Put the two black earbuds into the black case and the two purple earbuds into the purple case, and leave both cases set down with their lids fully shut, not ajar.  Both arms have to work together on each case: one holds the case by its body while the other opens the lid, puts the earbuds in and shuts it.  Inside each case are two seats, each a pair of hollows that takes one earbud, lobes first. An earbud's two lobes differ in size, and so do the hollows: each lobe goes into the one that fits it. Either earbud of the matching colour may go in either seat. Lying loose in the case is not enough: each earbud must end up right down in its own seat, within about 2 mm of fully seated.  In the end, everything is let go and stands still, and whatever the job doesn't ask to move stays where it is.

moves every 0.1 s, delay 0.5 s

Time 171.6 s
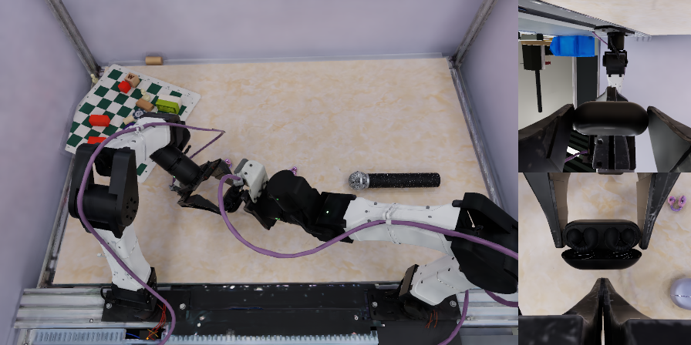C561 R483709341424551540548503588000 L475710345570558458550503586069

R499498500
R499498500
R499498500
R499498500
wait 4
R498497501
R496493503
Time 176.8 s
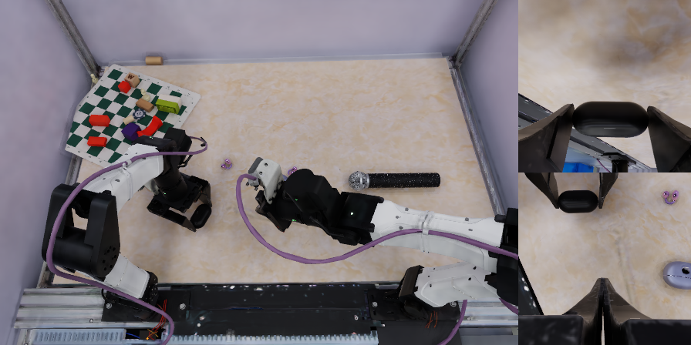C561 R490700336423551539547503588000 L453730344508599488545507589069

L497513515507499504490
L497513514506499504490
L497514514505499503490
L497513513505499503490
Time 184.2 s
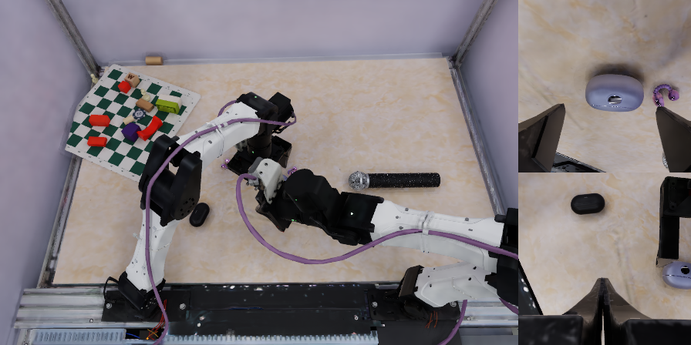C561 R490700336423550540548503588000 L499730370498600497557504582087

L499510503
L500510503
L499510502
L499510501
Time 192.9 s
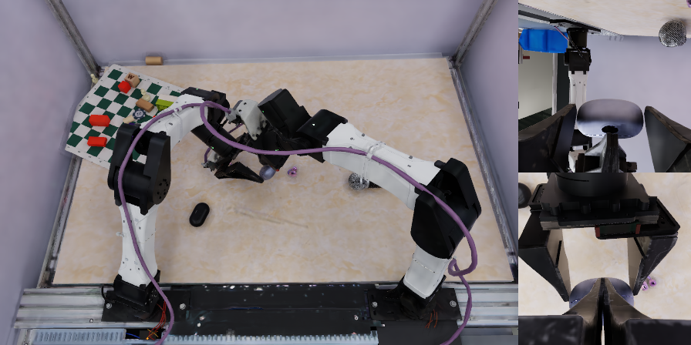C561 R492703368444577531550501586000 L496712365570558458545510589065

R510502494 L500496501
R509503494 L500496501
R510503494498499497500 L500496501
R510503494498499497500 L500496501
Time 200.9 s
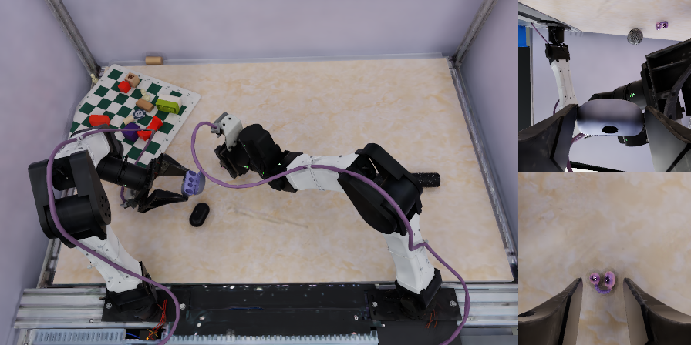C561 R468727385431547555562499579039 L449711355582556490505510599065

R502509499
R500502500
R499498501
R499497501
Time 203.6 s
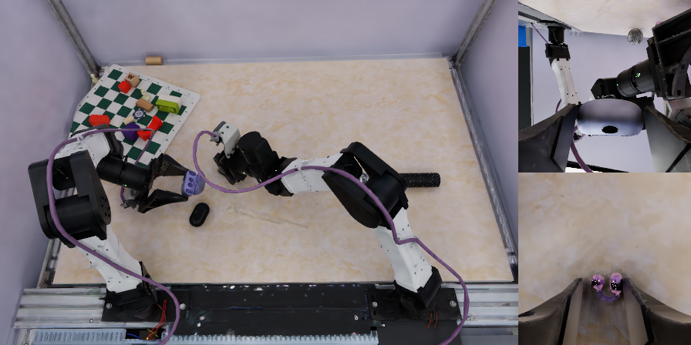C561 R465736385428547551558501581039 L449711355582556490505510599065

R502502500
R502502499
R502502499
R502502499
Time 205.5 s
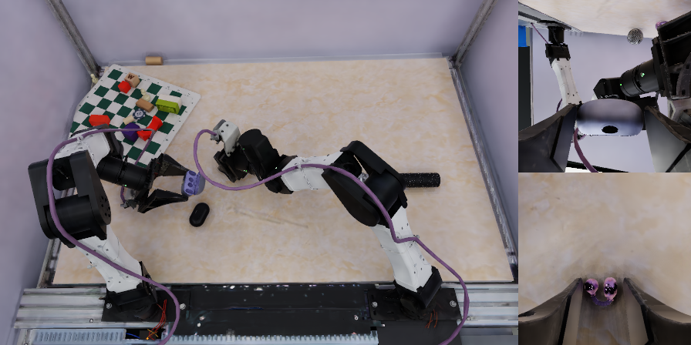C561 R465736387427547550557500582039 L449711355582556490505510599065

R500502497499499500488
R500502497499499500488
R499502496499499500488
R499502496499499500494
R499502496499499500494
R499495496499499500494
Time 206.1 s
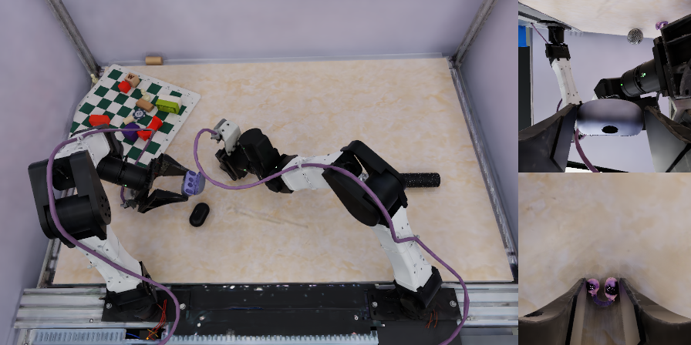C561 R466736388428547551558500582030 L449711355582556490505510599065

R499487496499499500504
R502473493498499498500
R505460490497499497500
R503458493
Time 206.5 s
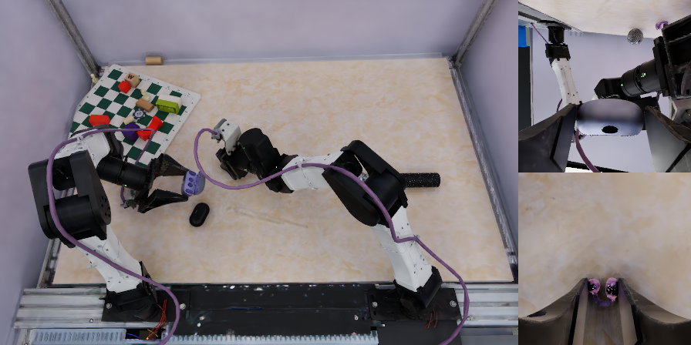C561 R466736388428547551558500582029 L449711355582556490505510599065

R504449490499499498500
R503439489499499498500
R504430487499499498500
R505423486499499498500
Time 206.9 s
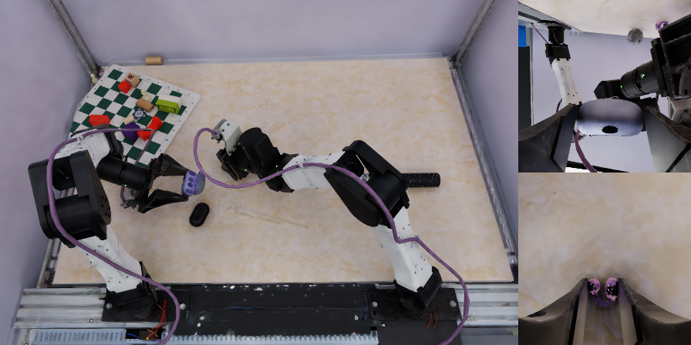C561 R467737386429551549557500582029 L449711355582556490505510599065

R508425485498500497500
R512434483497500495500
R515440481496500493500 L513500501500504501490
R517443479495500492500 L525500501500508501490
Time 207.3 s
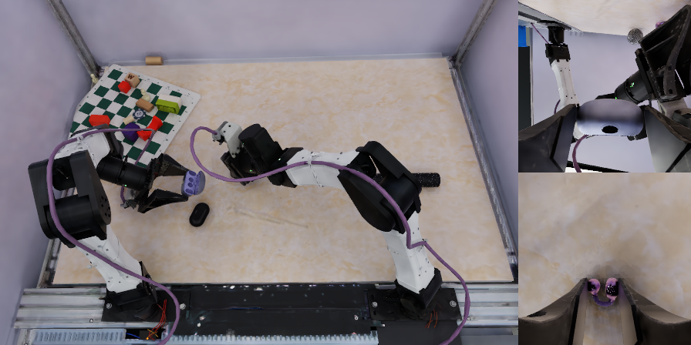C561 R474734379437565541557503582029 L449711355582556490505510599065

R517443479496501492500 L533500502501511501490
R518442478496501493500 L538499503501512500490
R519442477496501492500 L536498508501511500490
R520443478496501492500 L535497511502510500490
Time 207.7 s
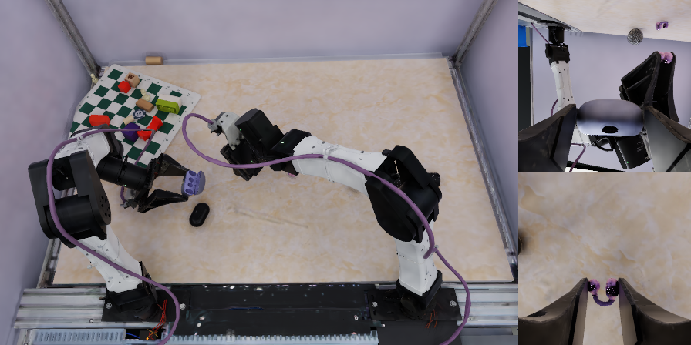C561 R478720373442574535555504583029 L449711355582556490505510599065

R520445479496501492500 L539496512502511499490
R519453480496501492500 L540495511502510499490
R517464482496501492500 L537495511502509498490
R510478489498501494500 L526494510502505498490
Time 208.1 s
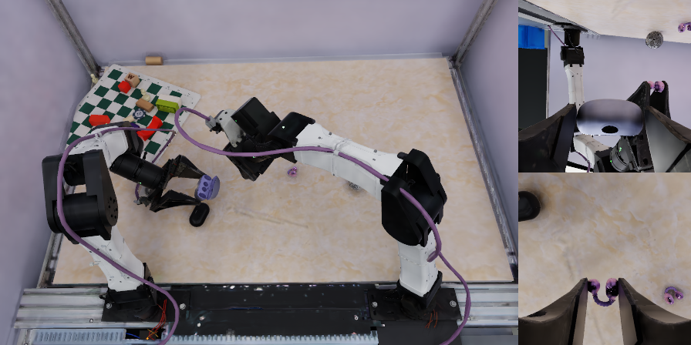C561 R484710365453584525554506584029 L458712352579557478518512598065

R502493497500501496500 L522494510501503498490
R496501503 L520494510501503498490
R490501508503502501500 L521493510501503497490
R487498510505502504500 L520493508501504497490
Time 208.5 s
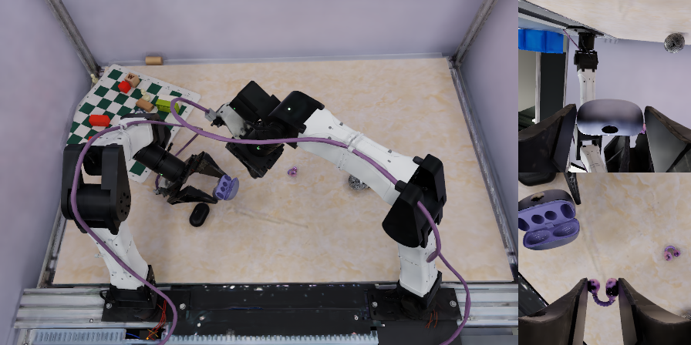C561 R490695358461590518554507584029 L469712353574558467532512594065

R485496511506502505500 L518493506500503497490
R485495512506501505500 L516492506500502497490
R484496512506501505500 L515492505500502498490
R484497512506501505500 L515492505499502498490
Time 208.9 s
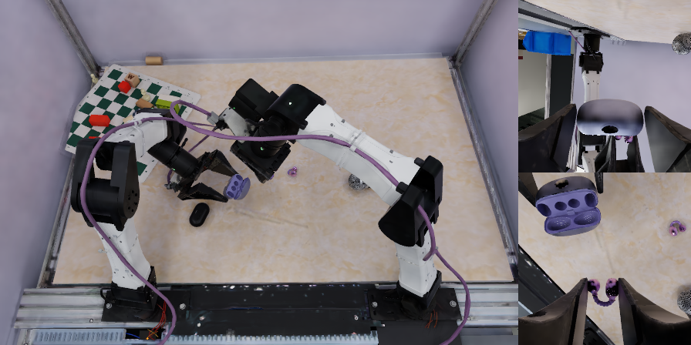C561 R495693354468594512554507584029 L475712354572559463538511592065

R484497512506501505500 L515492505499502498490
R484495512506501505500 L512493505
R484494512506501505500 L508493503
R484494512506501506500 L506492503
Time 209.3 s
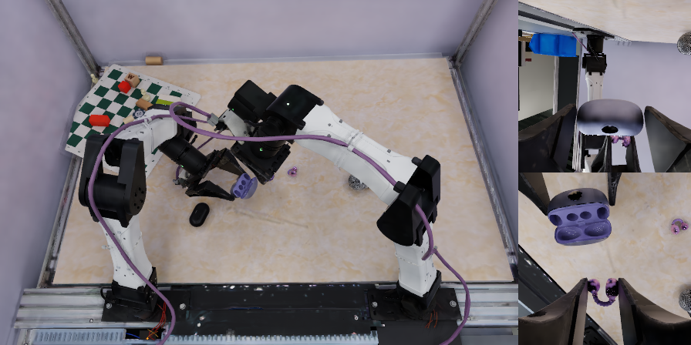C561 R495694353469594512555508583029 L479713355570559460543510590065

R485492512507501506500 L506492503
R485491512507501506500 L506492504
R485491512507501506500 L506492504
R487491511506501506500 L505493503
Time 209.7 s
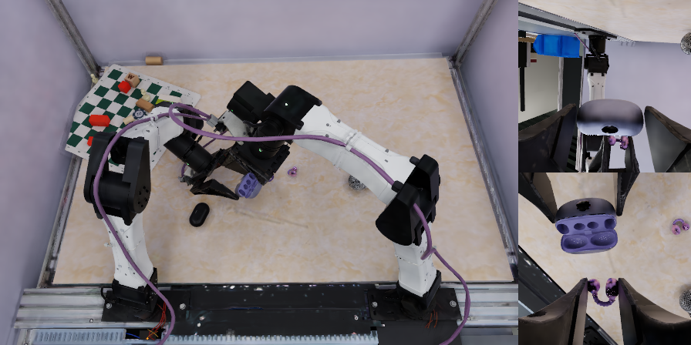C561 R494695353470595511555508583029 L482713355569559458545510589065

R491495508504501504500 L504495501
R496499505 L502498500
R499500502
hold
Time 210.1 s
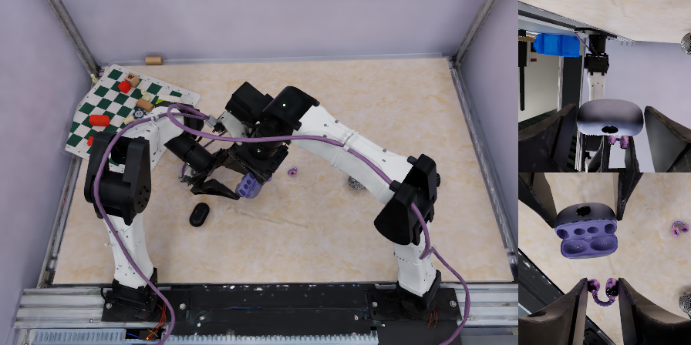C561 R493695354469594513555507583029 L482712355569559458545510589065

hold
hold
hold
hold
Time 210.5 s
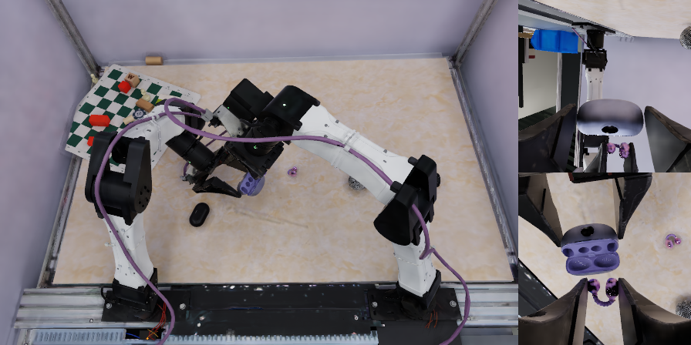C561 R490694357465592517555505583029 L483711356571557458545510589065

hold
R498505502499495500500
R495509505499491501500
R493510506500489501500
R493510507500489502500
R494508506501491502500
R495507505501493503500
R496509504500494502500
R498512502499495501500
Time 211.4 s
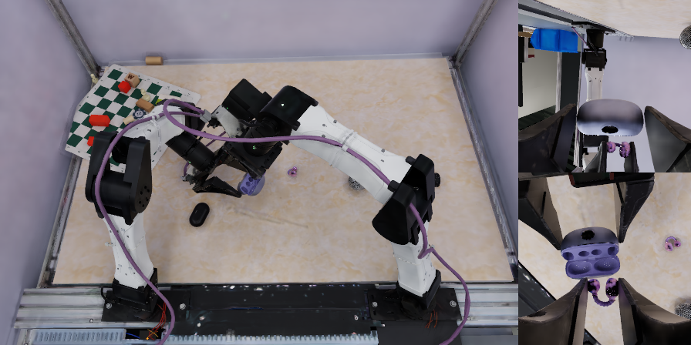C561 R490695357465592516553505584029 L483711356571557458545510589065

R500513501499496500500
R501512500499497500500
R502509500499497500500
R502505500
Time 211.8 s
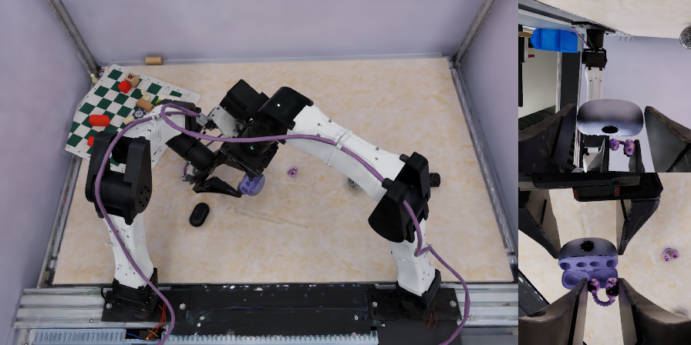C561 R488697359463592515548505587029 L483711356571557458545510589065

R502504500
R502504500
R503504500
R503502500
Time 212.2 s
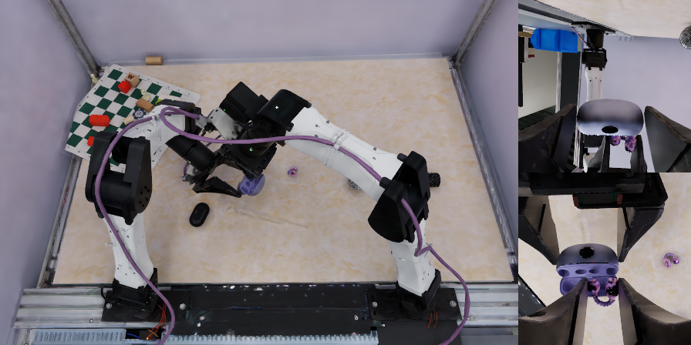C561 R487699359463592514547505588029 L483711356571557458545510589065

hold
hold
R500498499
R500498499
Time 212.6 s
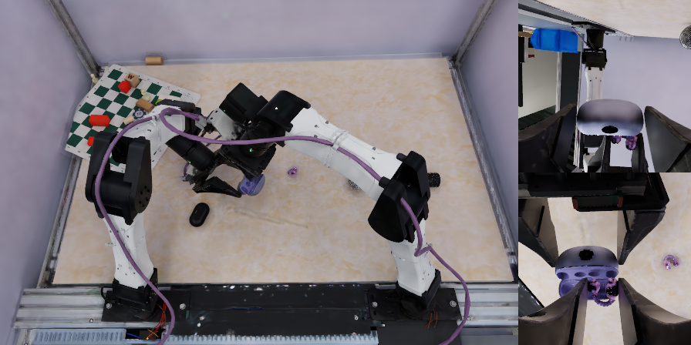C561 R487700359462592514546506589029 L483711356571557458545510589065

R500498499
R500498499
R500498499
R500498499
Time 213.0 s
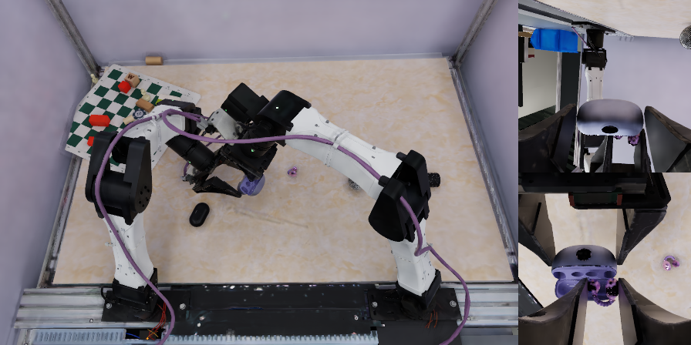C561 R487701359462592512545506589029 L483711356571557458545510589065

R500497500
R500497500
R500497500
R500497500
R500497500
R500497500
R500497500
R500497500
R500497500
R500497500
R500498499
R499499499
R498501499
R497504499
R496507500
R495508500
R496508500
R497509499
R498509498
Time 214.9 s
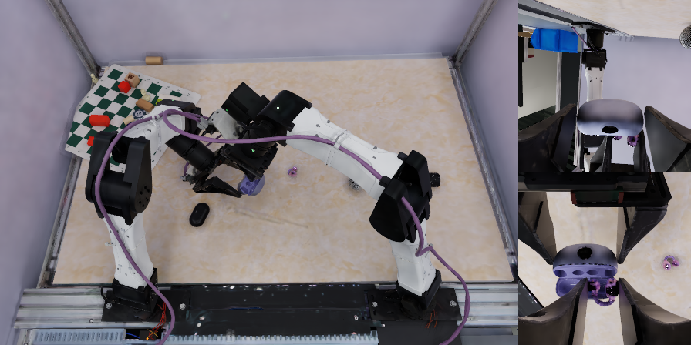C561 R487701359462592513544506589029 L483711356571557458545510589065

R498509498
R498509498
R498508498
R498508498
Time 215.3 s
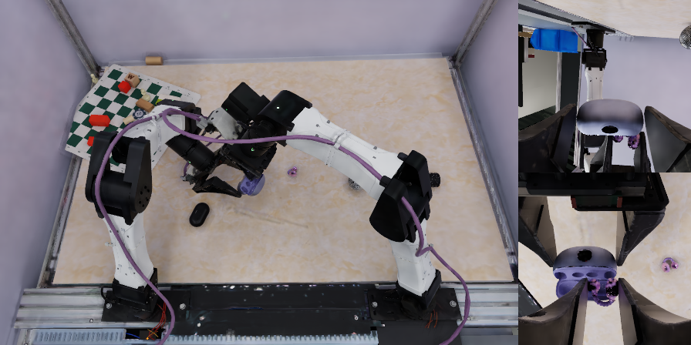C561 R487700359461591513544506589029 L483711356571557458545510589065

R499507499
R500506500
R500505501
R500504501
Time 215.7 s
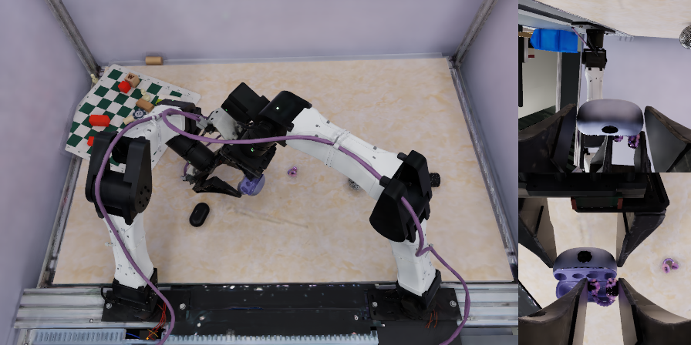C561 R487701359461591513544506589029 L483711356571557458545510589065

R500504501
R500504501
R500504501
R500504501
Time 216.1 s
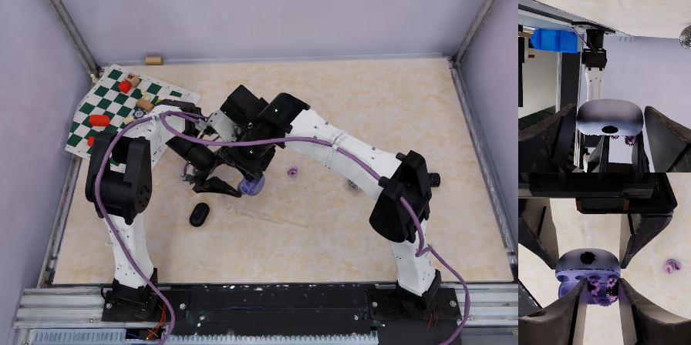C561 R486702359461591513544506589029 L483711356571557458545510589065

R500504501
R500503500
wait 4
R500499500500500500514
R500499500500500500507
R500499500500500500505
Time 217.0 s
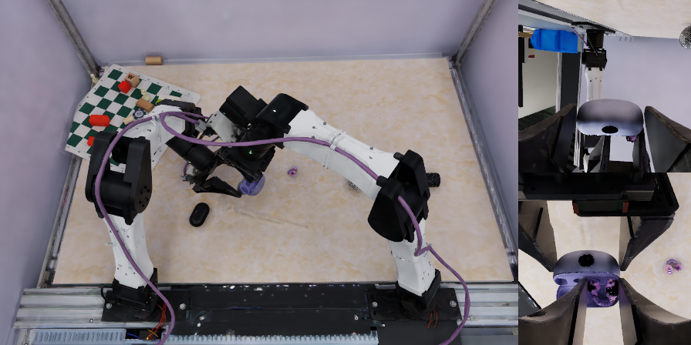C561 R486703359462592513544506589029 L483711356571557458545510589065

hold
hold
hold
hold
R502495500
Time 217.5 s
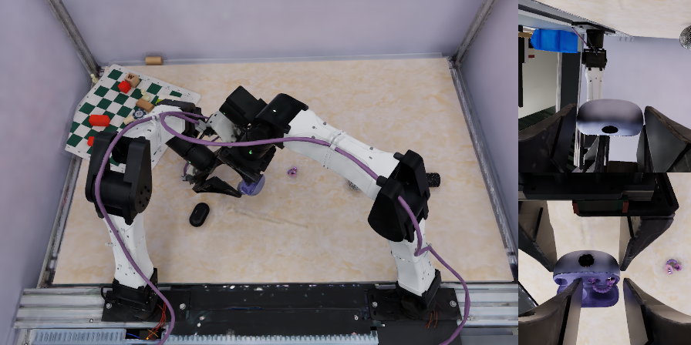C561 R486703359462592513544506589038 L483711356571557458545510589065

R504490499
R509480497
R513471496
R519468497499500502500
R525468499499499505500
R530482506498496512500
R533490512499493519500
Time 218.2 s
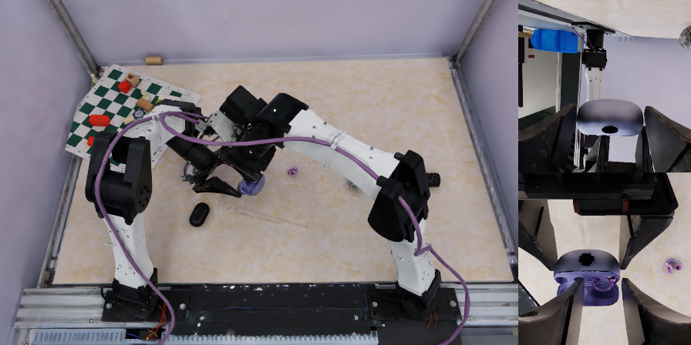C561 R486702359462592513544506589036 L483711356571557458545510589065

R531500517502491525500
R520503522506488531500
R511507524510486534500
R505507525514484535500
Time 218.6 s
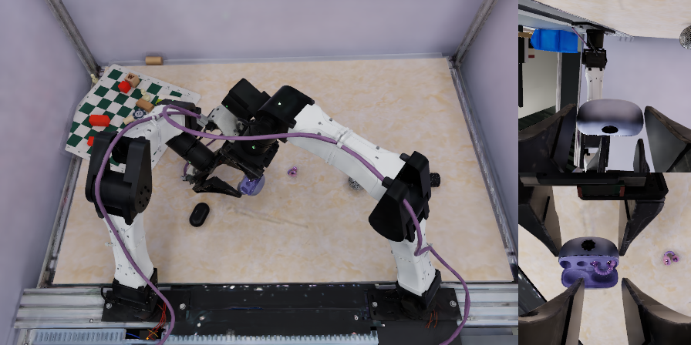C561 R489697359461592511545508589036 L483711356571557458545510589065

R497497519514486529500
R497496520517486528500
R498497521520486528500
R501496516518488524500
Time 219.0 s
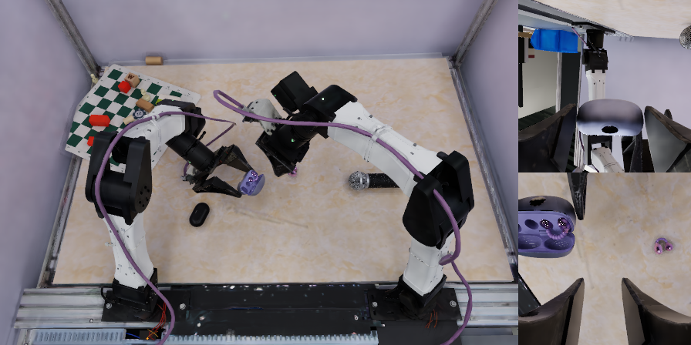C561 R504703364448585507544520588036 L483711356571557458545510589065

R506501518519489524500
R505501521521488525500
R503501515520488522500
R503503515519489520500
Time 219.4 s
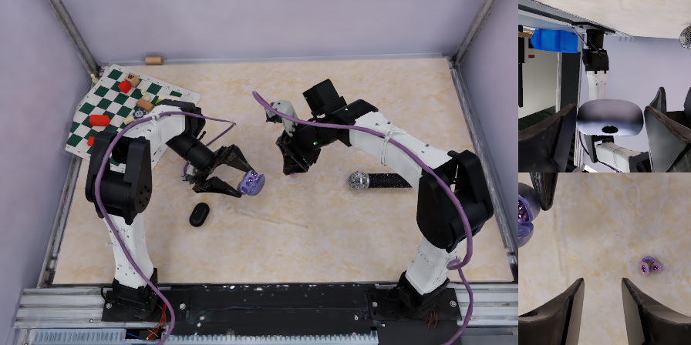C561 R508712369430572506532523592036 L483711356571557458545510589065

R502505514518489518500
R503511511516490516500
R503510507513491513500
R500506504511492511500
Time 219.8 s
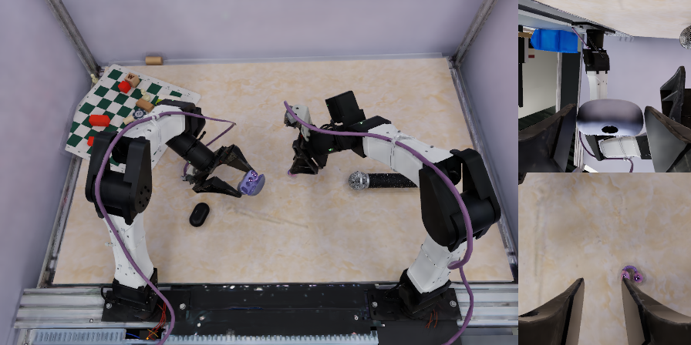C561 R512718374419558510524519595036 L483711356571557458545510589065

R497502502510493509500
R497503500508494507500
R499505498506495505500
R500505497505496505500
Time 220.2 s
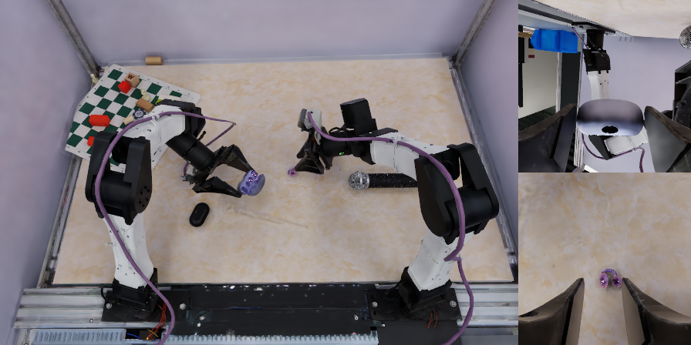C561 R515723378412545512518510598036 L483711356571557458545510589065

R501506497504496504500
R501507496503496504500
R501505497503496504500
R501502496503496504500
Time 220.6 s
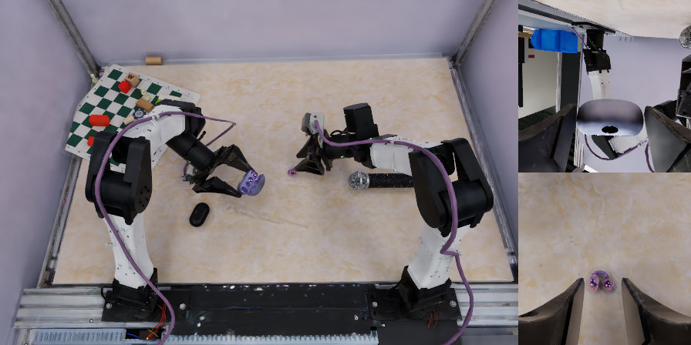C561 R515726380409540512515505599036 L483711356571557458545510589065

R500499495503496503500
R500498495502496503500
R501498495502497503500
R502498495502497503500
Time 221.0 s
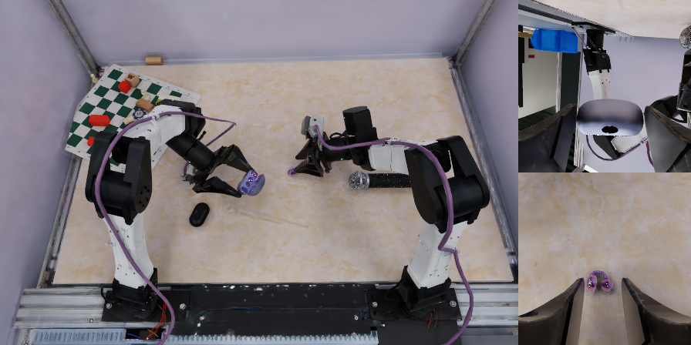C561 R515729380409539512514504599036 L483711356571557458545510589065

R501498495502497503500
R500498497501498502500
R499497498
R499498499
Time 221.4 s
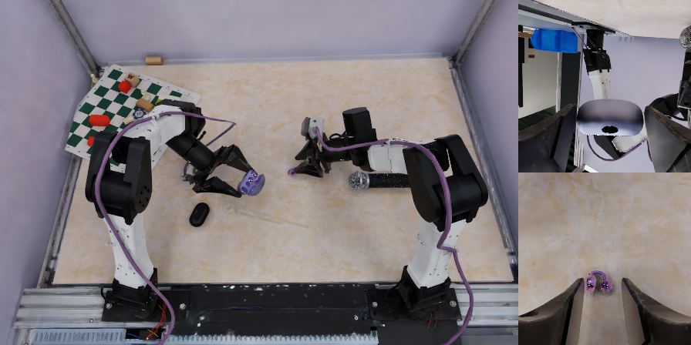C561 R515729380408538511513503599036 L483711356571557458545510589065

hold
hold
hold
hold
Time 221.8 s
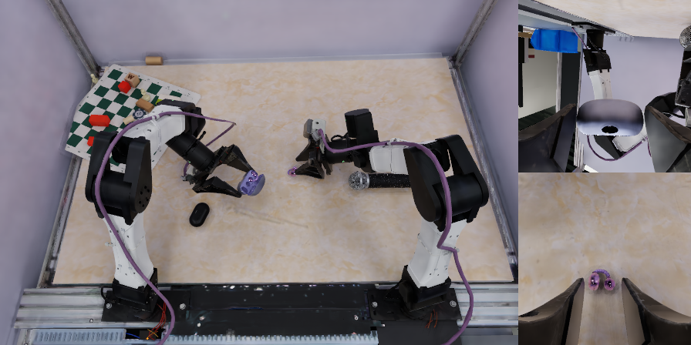C561 R515729379407536510512502599036 L483711356571557458545510589065

R497505500500498500500
R495509500500497500500
R493512500500495500500
R494511501500496500500
R493508502501496500500
R492505502501496500500
R491506502501496500500
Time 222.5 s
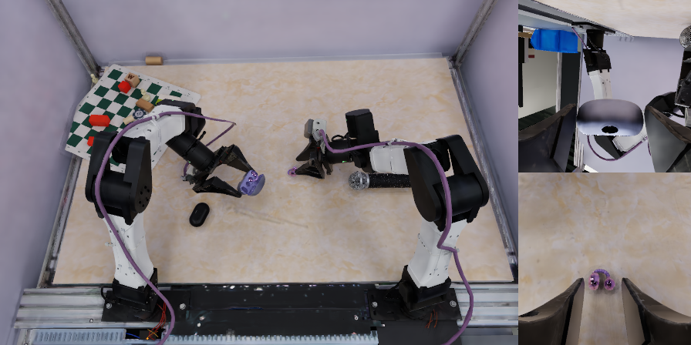C561 R515729379407535510511502599036 L483711356571557458545510589065

R492506501500497500500
R493507500
R493507501
R494506501
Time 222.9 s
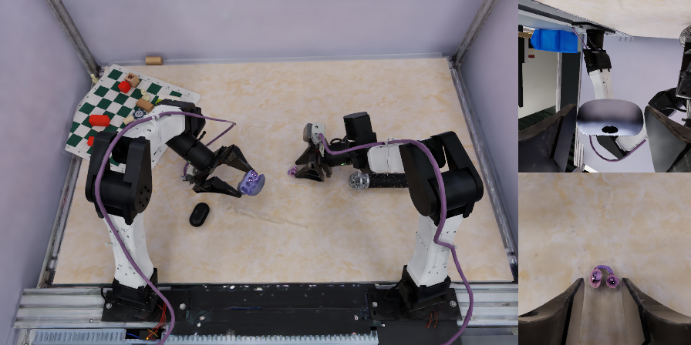C561 R515733379407536507509502600036 L483711356571557458545510589065

R494504501
R494502501
R494501501
R494501501
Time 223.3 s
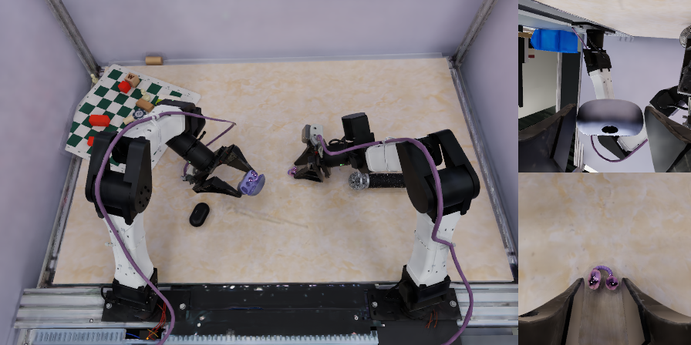C561 R515735379407536506507502600036 L483711356571557458545510589065

R494501500
R495500501
R496499502
R498499502
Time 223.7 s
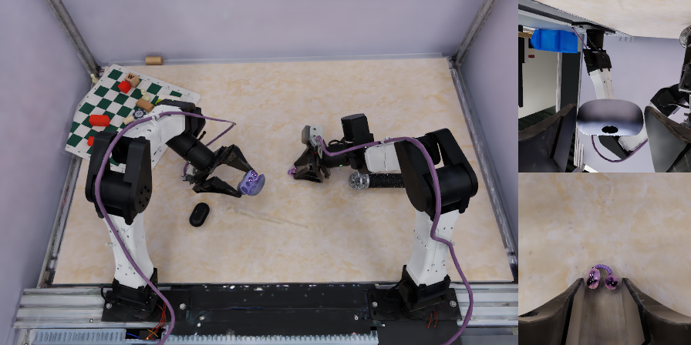C561 R514736379407536506507502600036 L483711356571557458545510589065

hold
hold
hold
R500500499500500500494
R500500499500500500494
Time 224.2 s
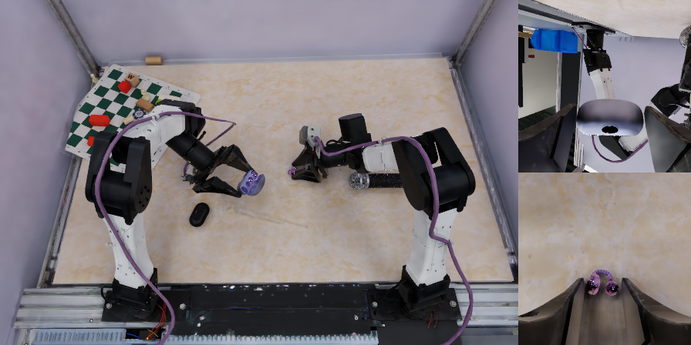C561 R513736379407536505506502600036 L483711356571557458545510589065

R500500499500500500488
R501500499500500500488
R501500499500500500488
R501500499500500500488
R501500499500500500494
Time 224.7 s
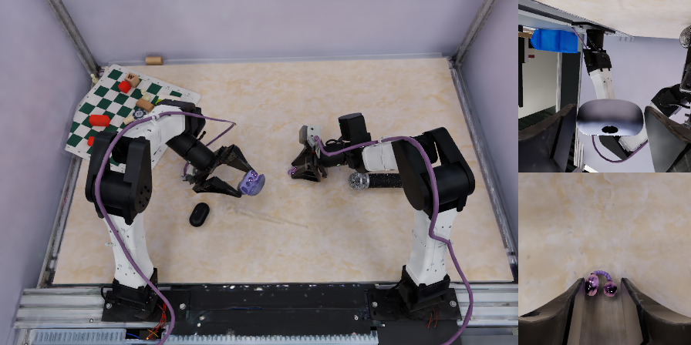C561 R513736379407536505506502600033 L483711356571557458545510589065

R501500499500500500494
R501493499500500500494 L489494508500495500490
R501486499500500500504 L478488517500490500490
R501482499 L473485520500489500490
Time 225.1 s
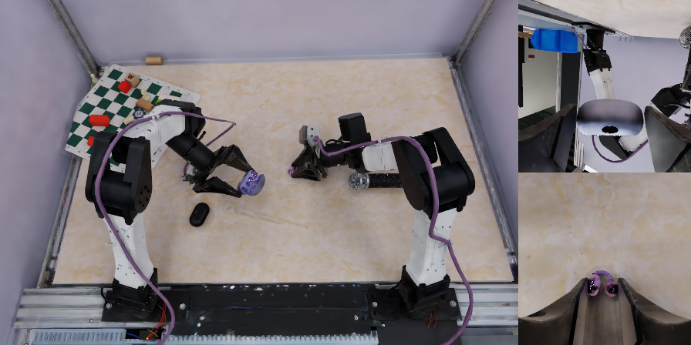C561 R513736379407536505506502600029 L483711356571557458545510589065

R502476498498501498500 L466479524500486499490
R502470498498501496500 L466475523501486499490
R503469499498502495500 L470475519500488499490
R505477494496503489500 L481478511500492499490
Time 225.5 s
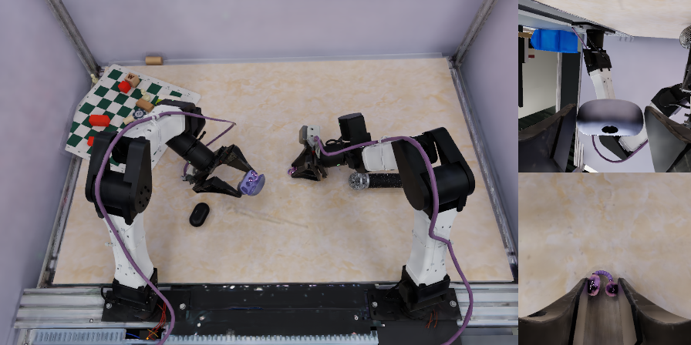C561 R513736379407536505506502600029 L483711356571557459544510589065

R509489489492505483500 L491483503500496499490
R513497484489506478500 L499488497
R515500483488507475500 L500489497
R518501482489506473500 L500490497
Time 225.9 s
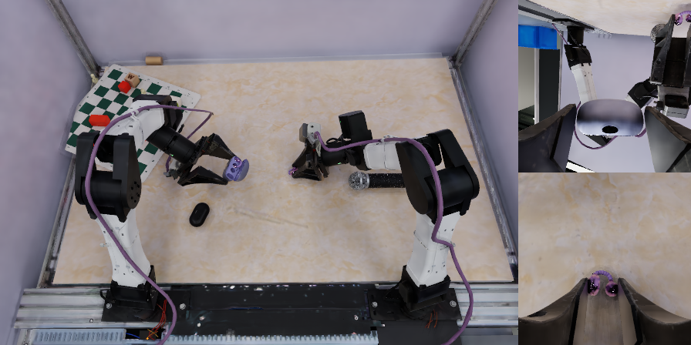C561 R513732378407537503505505600029 L473708365576557469530511595065

R520500482490506472500 L500490497
R521500481491505471500 L500491498
R522500480492505470500 L500493499
R523499480493504469500 L500497500
